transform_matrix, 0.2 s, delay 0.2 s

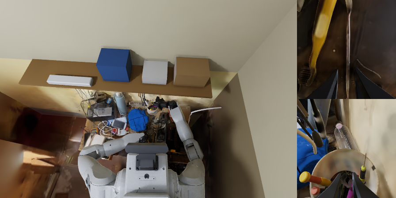R 664 -45 174, 31 80 -52, 93 -36 0, 16. L 337 60 12, 0 -1 -100, -70 72 -1, 23. Camera 56 -22 1477, 45 2 -89, 1 -100 -2
right matrix: 0.190 0.932 0.310 0.664 0.482 -0.363 0.797 -0.045 0.855 -0.002 -0.518 0.174; gripper: 0.016
left matrix: -0.716 -0.698 0.003 0.337 -0.698 0.716 -0.006 0.060 0.002 -0.007 -1.000 0.012; gripper: 0.023

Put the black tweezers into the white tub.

right matrix: 0.193 0.927 0.322 0.666 0.483 -0.375 0.791 -0.044 0.854 0.003 -0.520 0.158; gripper: 0.035
left matrix: -0.717 -0.697 0.002 0.336 -0.697 0.717 -0.006 0.061 0.003 -0.005 -1.000 0.006; gripper: 0.000
